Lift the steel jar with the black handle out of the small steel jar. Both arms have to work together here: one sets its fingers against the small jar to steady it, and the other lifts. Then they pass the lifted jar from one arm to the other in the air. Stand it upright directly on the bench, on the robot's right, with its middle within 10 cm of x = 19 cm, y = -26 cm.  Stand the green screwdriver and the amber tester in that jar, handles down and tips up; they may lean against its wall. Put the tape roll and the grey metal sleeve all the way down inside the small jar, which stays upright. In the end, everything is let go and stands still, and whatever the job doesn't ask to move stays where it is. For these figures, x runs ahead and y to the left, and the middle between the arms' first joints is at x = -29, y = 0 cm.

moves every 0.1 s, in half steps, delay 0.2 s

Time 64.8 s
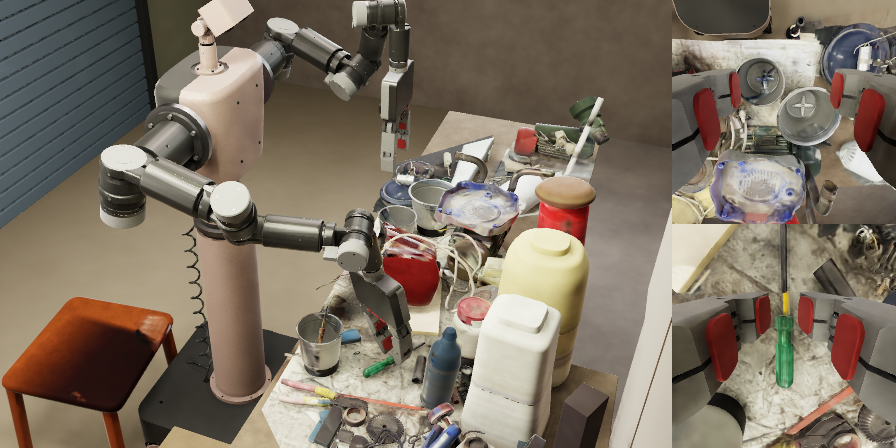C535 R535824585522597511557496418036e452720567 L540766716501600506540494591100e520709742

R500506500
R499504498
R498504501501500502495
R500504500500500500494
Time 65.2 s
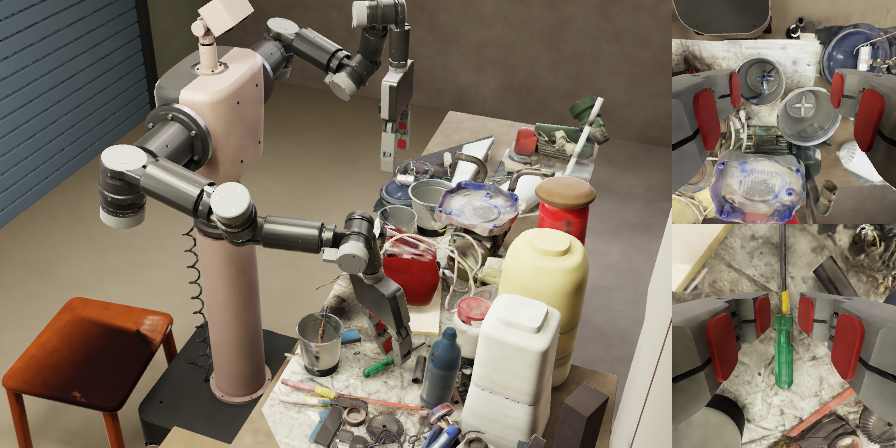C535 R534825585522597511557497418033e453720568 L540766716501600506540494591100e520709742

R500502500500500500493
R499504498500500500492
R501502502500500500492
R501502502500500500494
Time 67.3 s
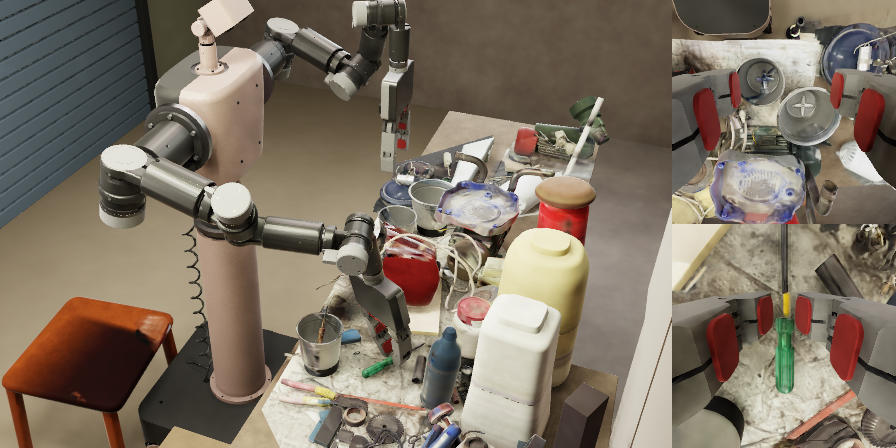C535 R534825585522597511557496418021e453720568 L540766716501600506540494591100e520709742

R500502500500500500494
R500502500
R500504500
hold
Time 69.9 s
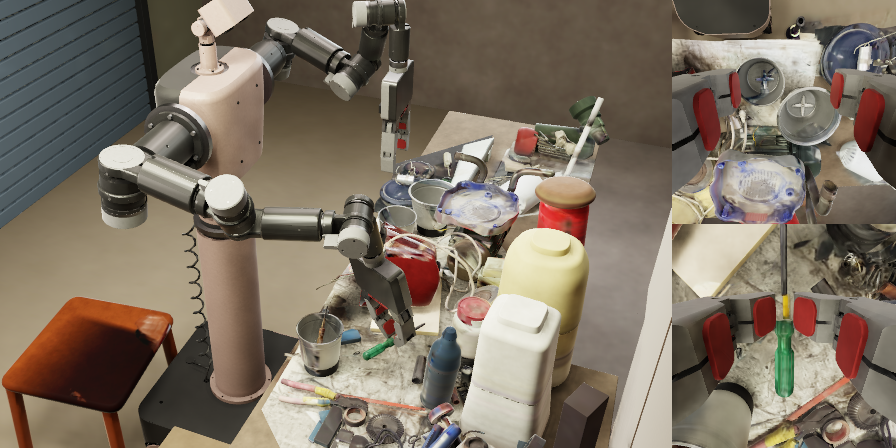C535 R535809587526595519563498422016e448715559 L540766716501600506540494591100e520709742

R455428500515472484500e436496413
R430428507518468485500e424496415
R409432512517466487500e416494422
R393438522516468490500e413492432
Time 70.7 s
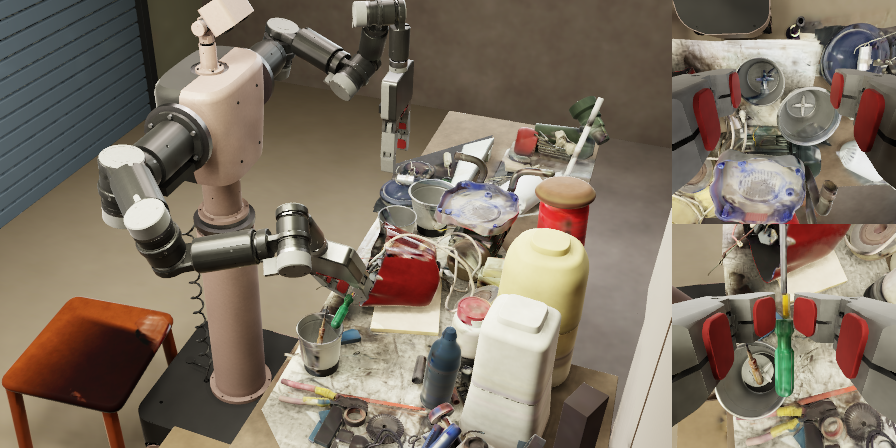C535 R503782596527581552589499455016e422713533 L540766716501600506540494591100e520709742

R482494504e490498497
hold
hold
hold
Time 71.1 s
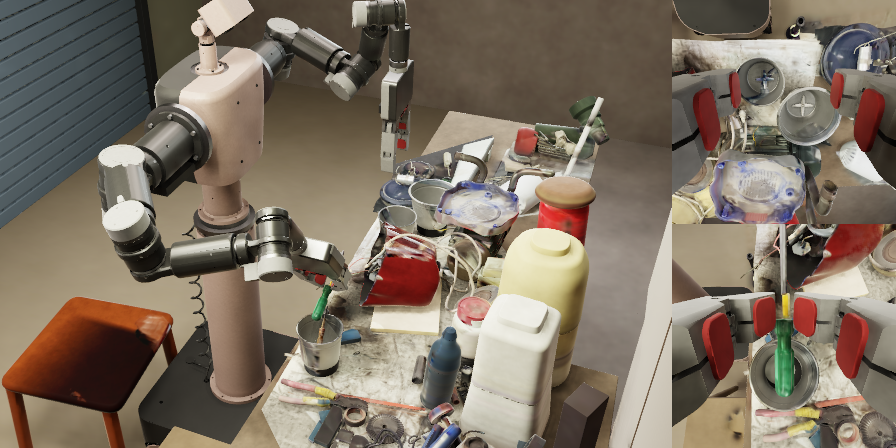C535 R496780597525580555592500460016e414713530 L540766716501600506540494591100e520709742

hold
R499510496506500498500
R498518490509500497500
R495522487512500498500
R496522489511500496500
R496522489511502496500
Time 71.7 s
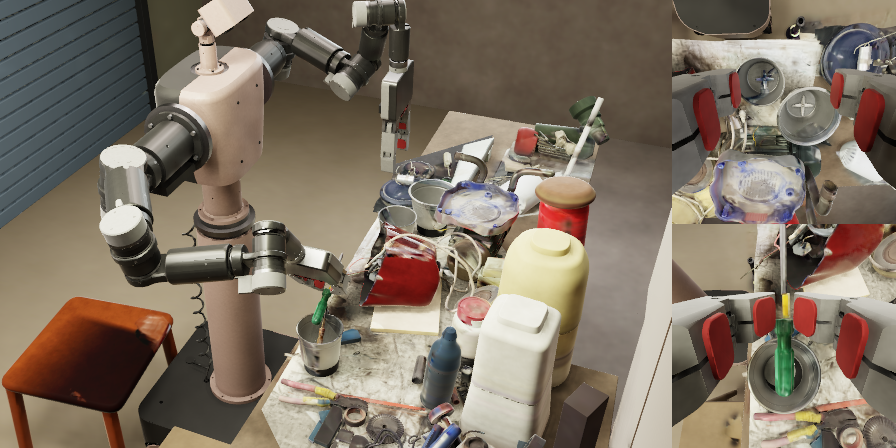C535 R496783596526575561592500460016e411716529 L540766716501600506540494591100e520709742

R494522489511500496500
R495522487511500496500
R496522489511500496500
R496524489513502495500
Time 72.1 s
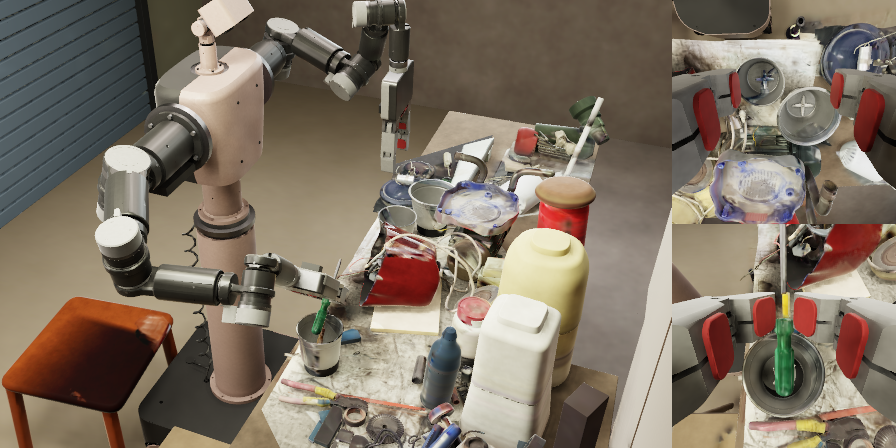C535 R495788593529568567592500461016e407721528 L540766716501600506540494591100e520709742

R496524489511502496500
R493524488511500496500
R496522489511500496500
R496522489512500498500
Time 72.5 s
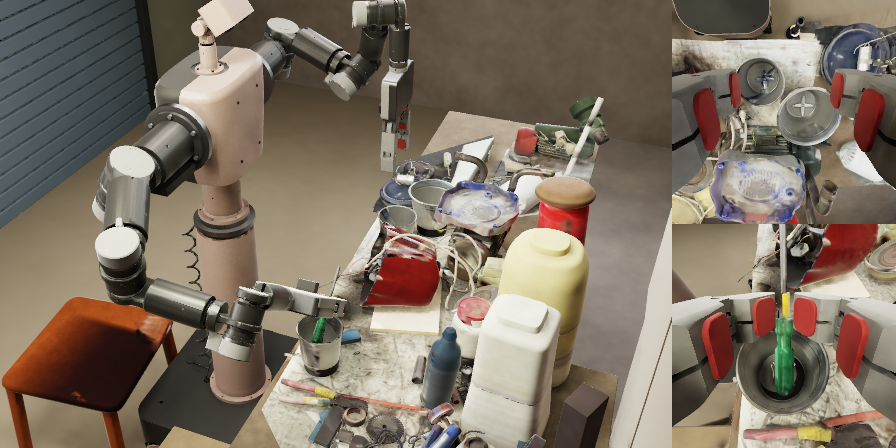C535 R495792591532561572592499460016e405725528 L540766716501600506540494591100e520709742

R497522491513500495500
R498522488511502496500
R495522491511500496500
R500512494506500498512
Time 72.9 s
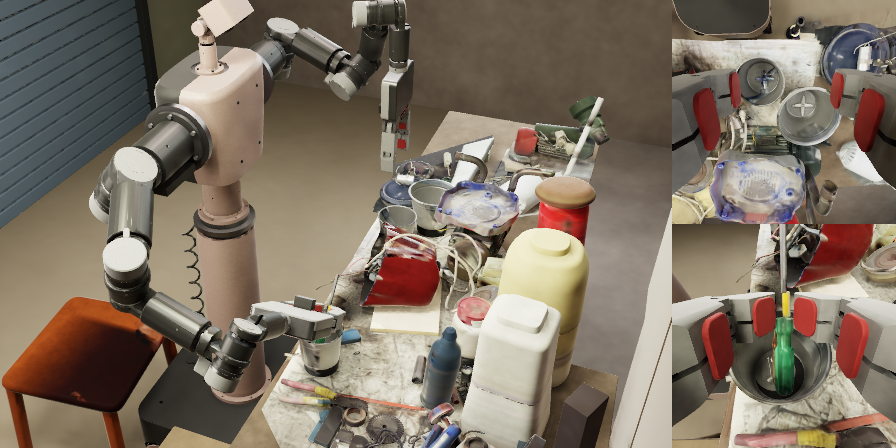C535 R494797588534554577591500459016e405730530 L540766716501600506540494591100e520709742

R501502497501502502512
R500496500500500500509
R498498501500500500507
R500498500
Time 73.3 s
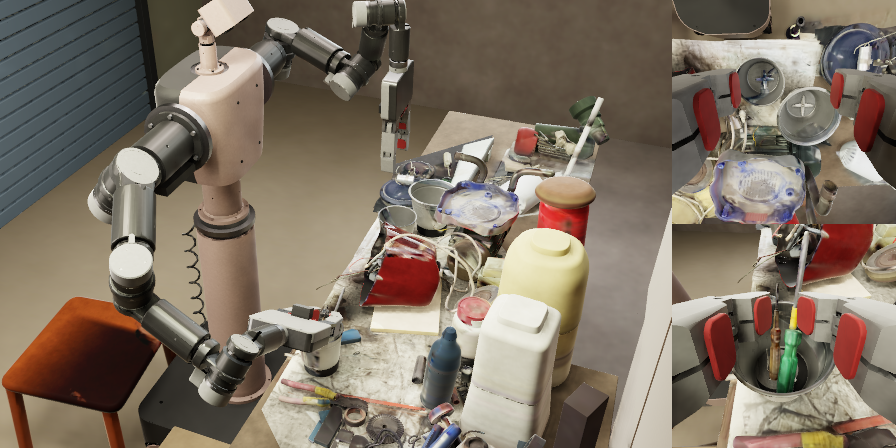C535 R494798588535551578591500460031e406733530 L540766716501600506540494591100e520709742

R500496500
R496488495
R494482489
R493480486500500500514
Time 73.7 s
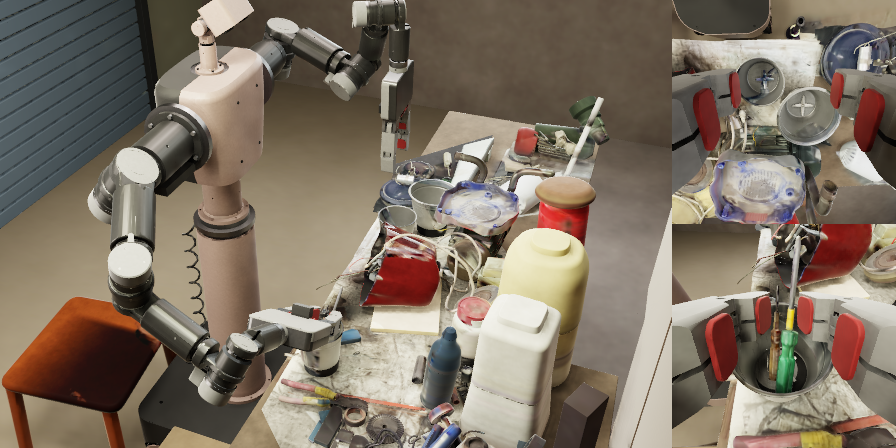C535 R494797587535552578591500459030e405732530 L540766716501600506540494591100e520709742

R492480484500500500514
R496488489
R495490487498504501518
R491488480496504501520
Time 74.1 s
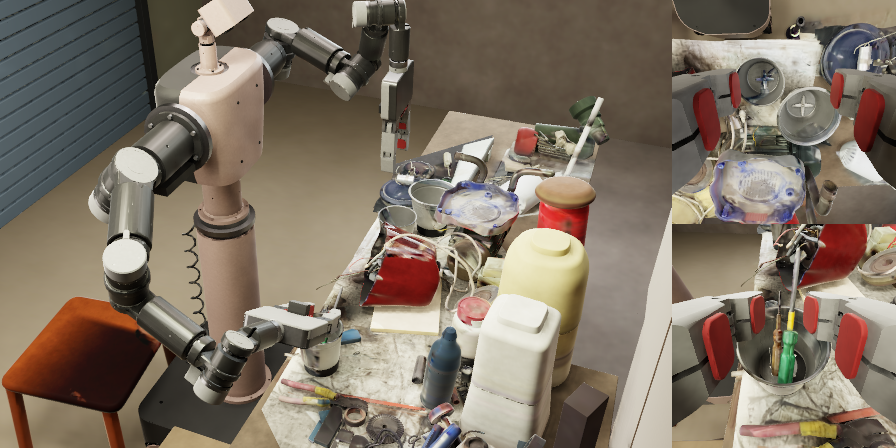C535 R492793585535551578592500460044e404730529 L540766716501600506540494591100e520709742

R491490482498502501506
R495490487498504501522
R494494489498502501522
R494494489498502501506
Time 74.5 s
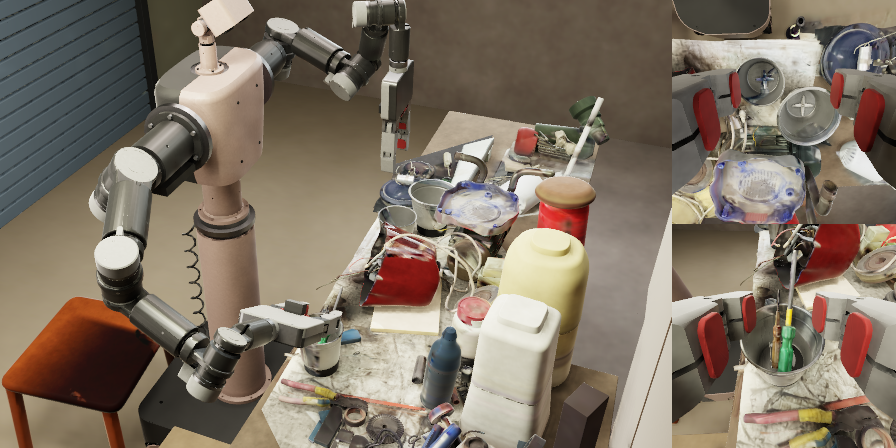C535 R490790581537553576590500457083e401728528 L540766716501600506540494591100e520709742

R497494491
R495496493
R497496492
R497496492498502501500
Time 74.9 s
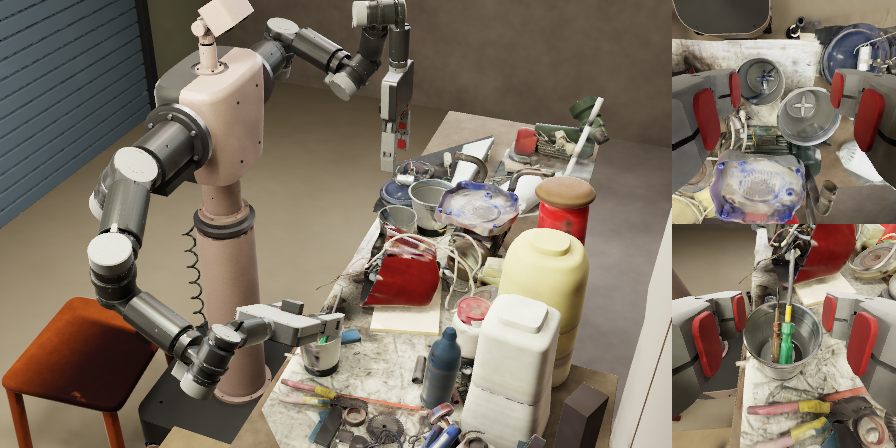C535 R490789579537554576590500456086e399726527 L540766716501600506540494591100e520709742

R499498496
R499498496501500502520
R499498496501502502520
R499496496500502500506
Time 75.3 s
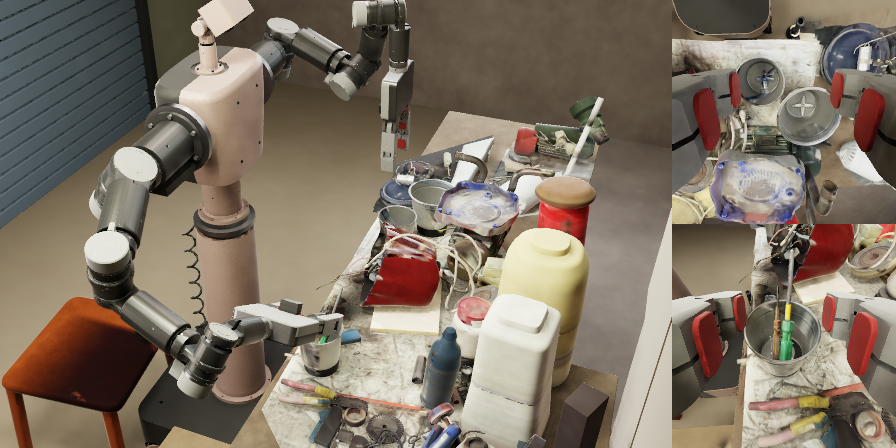C535 R489788578538555575589500455102e398725527 L540766716501600506540494591100e520709742

R496498495
R499498496
R499498496
R499498496
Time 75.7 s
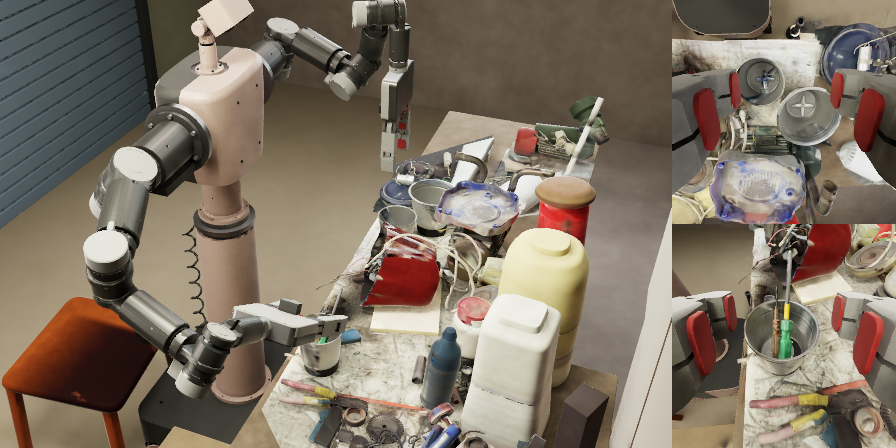C535 R489788577538554575589500454105e398725527 L540766716501600506540494591100e520709742

R499498496498502501500
R499498496
R499496496
R499498496
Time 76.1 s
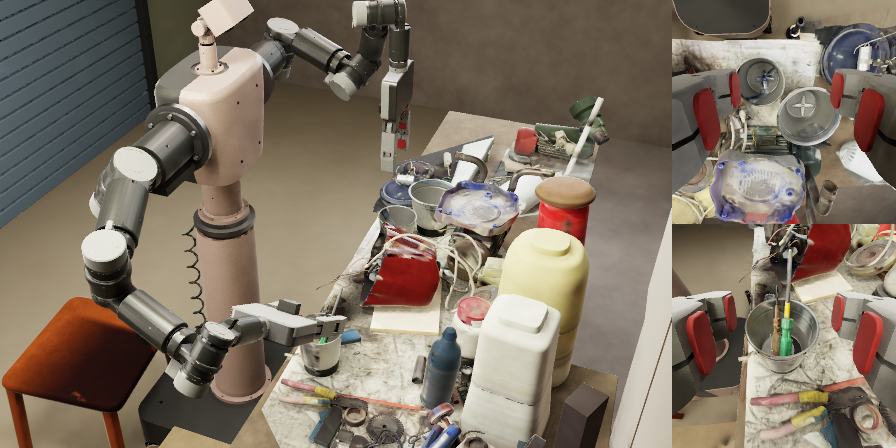C535 R489787576538555574589500454105e398725527 L540766716501600506540494591100e520709742

R499498496
R499498496
hold
hold
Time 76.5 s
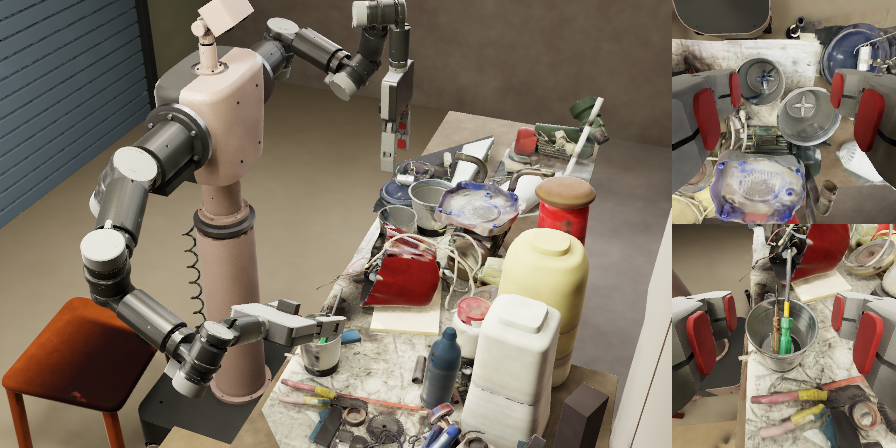C535 R488787575538555574589500454105e398724527 L540766716501600506540494591100e520709742

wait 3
R512512470493508505500e502494499
R539534403481526518500e519484499
R554540357477540525500e537476501
R542524382484534519500e530480502
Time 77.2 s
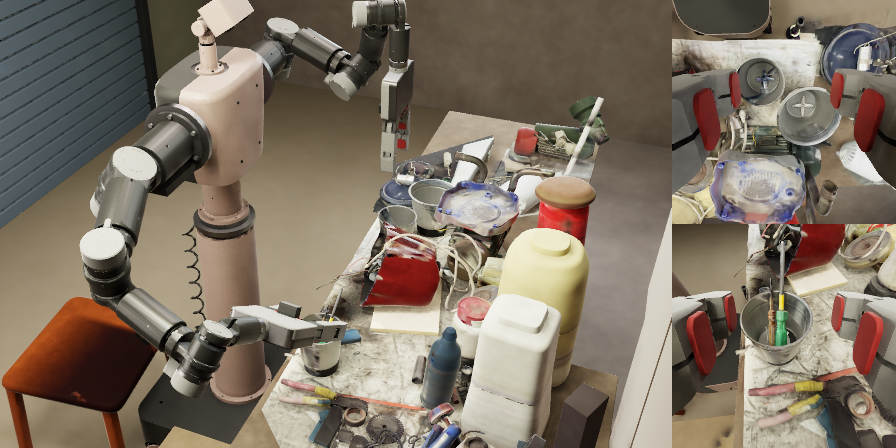C535 R491791565541563566584503446105e399723527 L540766716501600506540494591100e520709742

R519504453492514507500e513490501
R504498492
hold
hold
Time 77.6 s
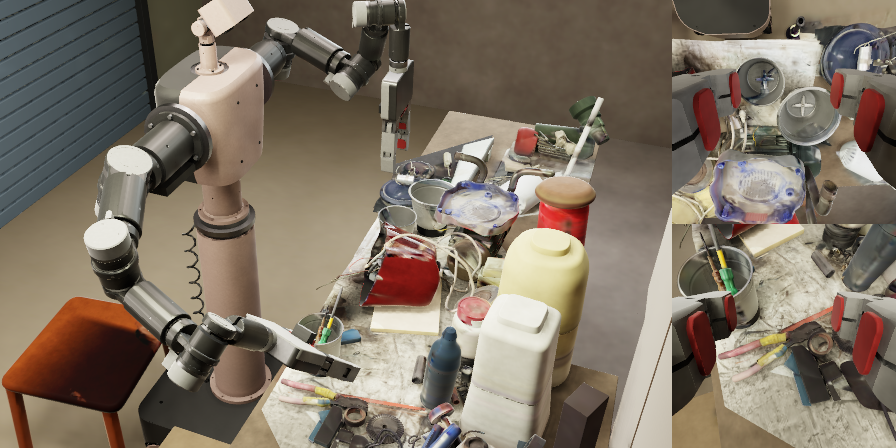C535 R497794551544571555575505434105e403720527 L540766716501600506540494591100e520709742

hold
R519528489496506506500e521504505
R559584463481518518500e556506513
R585608447469522520500e577504523
R569576455473516512500e561502522
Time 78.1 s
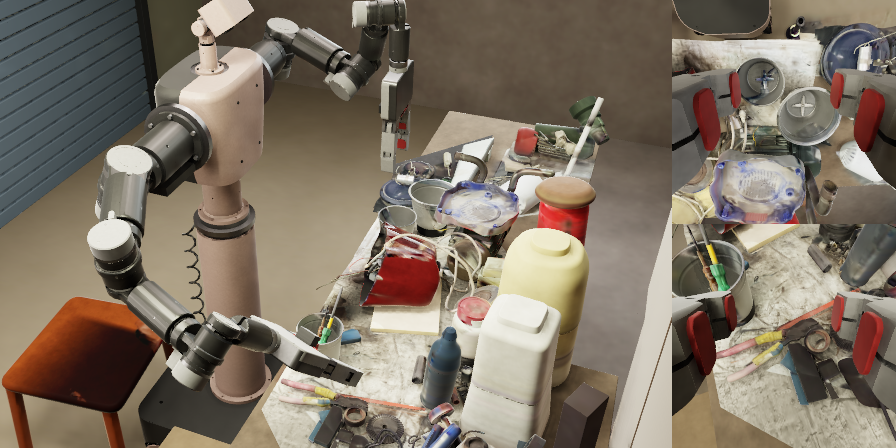C535 R503803546543578547569505428106e407720528 L540766716501600506540494591100e520709742

R529528485489506504500e528500511
R504504500
hold
hold
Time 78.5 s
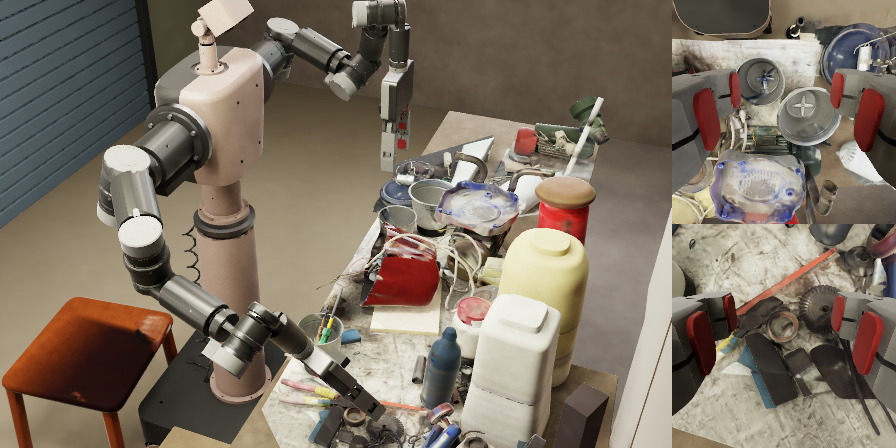C535 R511813541541585534564500423105e416721531 L540766716501600506540494591100e520709742

hold
R500512500500500500481
R500522500500500500481
R498524501500500500483
R498524501500500500487
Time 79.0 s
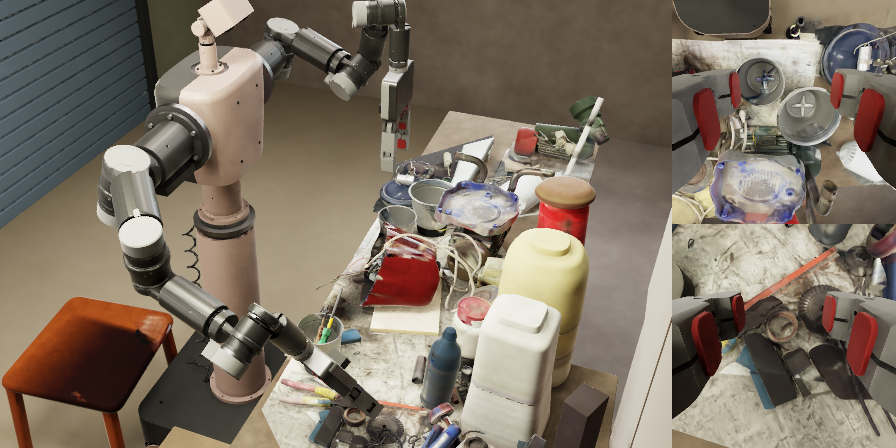C535 R511815541541585534564500423083e416722531 L540766716501600506540494591100e520709742

R498522501501500502496
R498520501501500502492
R501518502
R501516502
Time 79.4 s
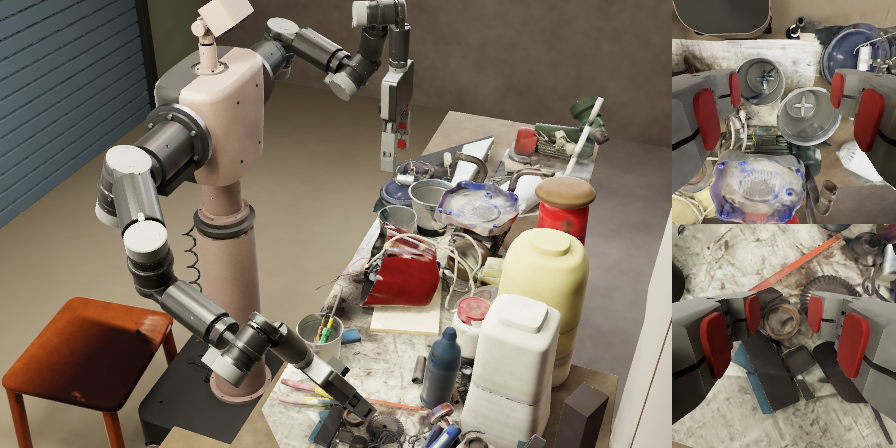C535 R511820541541585534564500423064e417724532 L540766716501600506540494591100e520709742

R500514500
R500514500
R500512500
R501512502
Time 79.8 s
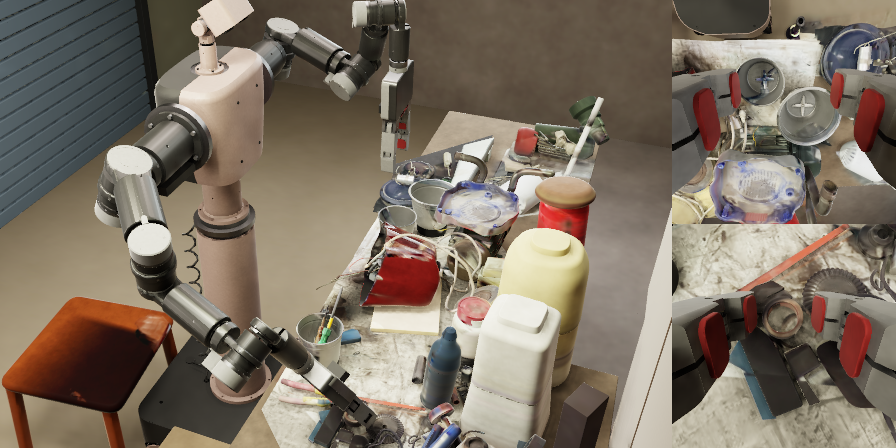C535 R511822541541585534564500423064e417725532 L540766716501600506540494591100e520709742

R499508503500500500489
R500500500500500500488
R500500500
R499504498
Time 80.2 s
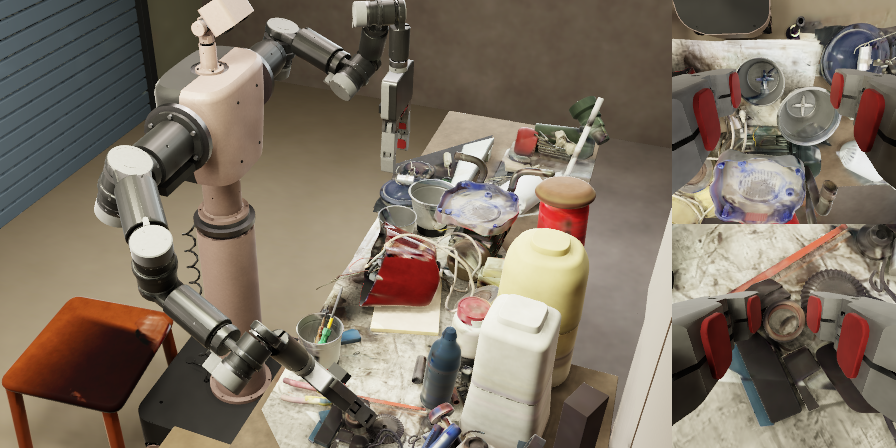C535 R511823541541585534563500423051e418726533 L540766716501600506540494591100e520709742

hold
hold
hold
R498502501498498501500
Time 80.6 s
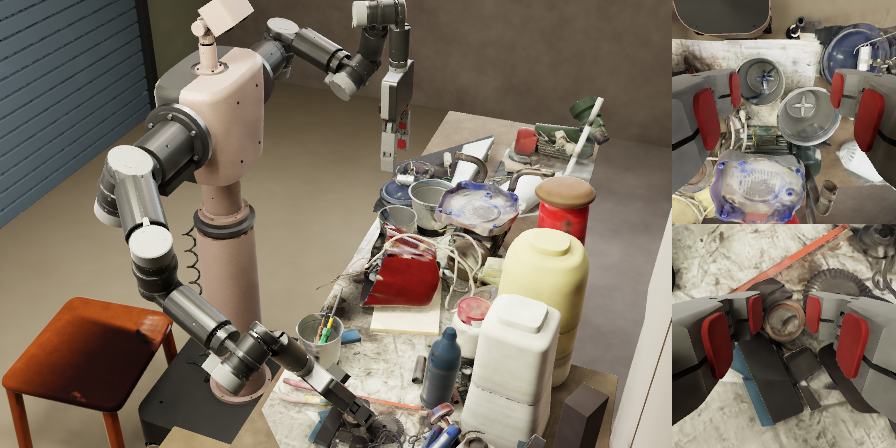C535 R512823541542584535563501423052e418726533 L540766716501600506540494591100e520709742

hold
R498500501498498501509
R498502501498498501509
R500502500498500501495
R498502501500500500492
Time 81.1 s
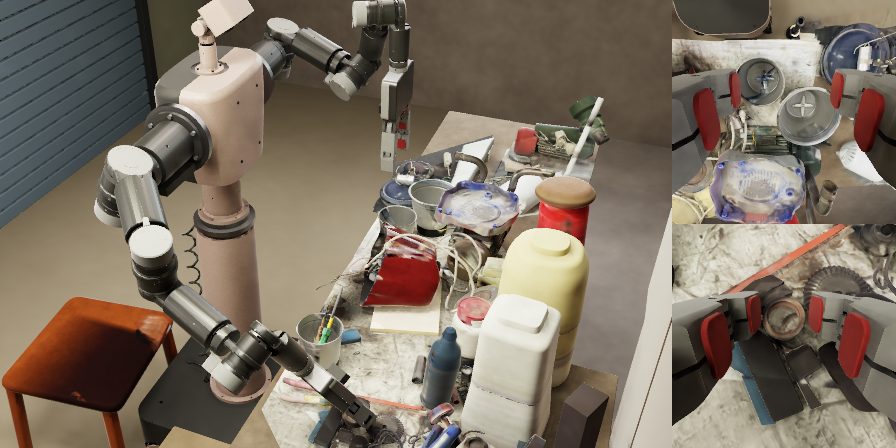C535 R511823541541585534564500423059e418726533 L540766716501600506540494591100e520709742

R497502499500500500495
R499502498498500501492
R500502500
hold
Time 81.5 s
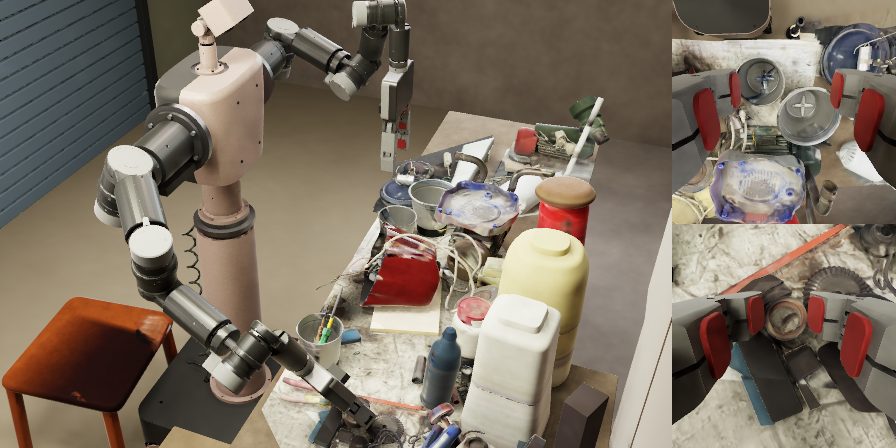C535 R511824541541585534564500423044e417726533 L540766716501600506540494591100e520709742

hold
hold
R500490500
R500478500
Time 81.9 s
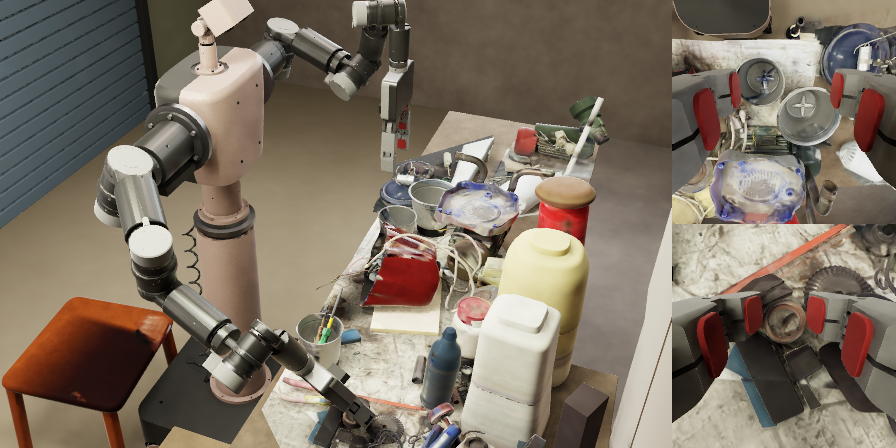C535 R511824541541585533564499423045e417725532 L540766716501600506540494591100e520709742

R502480499
R500480500
R500476500
R502482499
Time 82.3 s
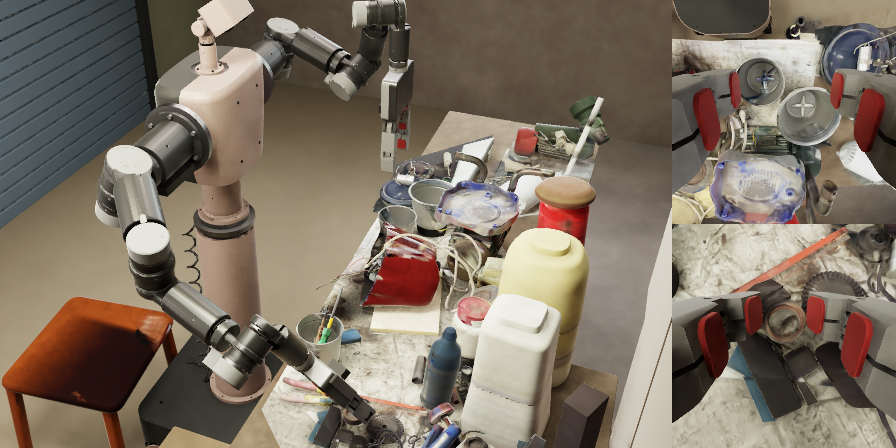C535 R511820541541585533564499423045e417724532 L540766716501600506540494591100e520709742

R502480499
R500476500
R500482500
R500494500
